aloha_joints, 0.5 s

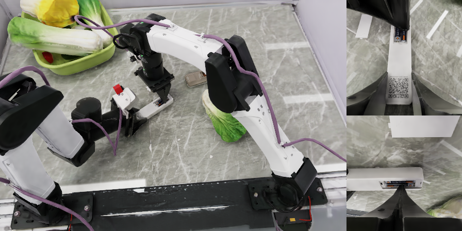R joints 43 144 129 -78 0 12, 315 9 32, -4 -3 -100, 53 -85 0, 0. L joints -32 105 13 73 23 7, 264 77 23, 54 -79 -29, -82 -57 0, 35. Camera -130 9 715, 48 -4 -87, -8 -100 0
[-0.561, 1.832, 0.221, 1.279, 0.407, 0.123, 0.41, 0.756, 2.519, 2.259, -1.363, -0.006, 0.212, 0.00]

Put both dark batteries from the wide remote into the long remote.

[-0.560, 1.819, 0.224, 1.247, 0.407, 0.123, 0.23, 0.757, 2.448, 2.263, -1.377, -0.005, 0.211, 0.00]
